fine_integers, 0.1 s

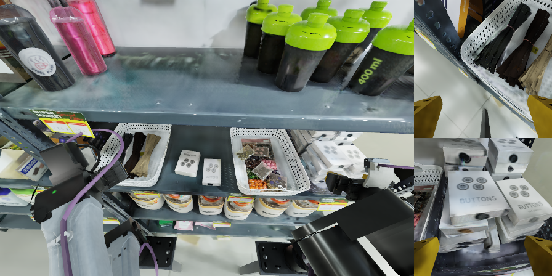R 208 -421 131, 89 -13 -44, -11 -99 7, 92. L 163 366 136, 51 43 -75, 64 -77 0, 93. Camera -57 27 584, 67 2 -74, 4 -100 0
20844,-42079,13087,25669,-796,15922,9185,16325,36626,13579,-25635,-9303,-9712,9271

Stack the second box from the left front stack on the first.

20960,-42109,12955,25787,-771,15856,9300,16317,36620,13559,-25636,-9304,-9711,9298
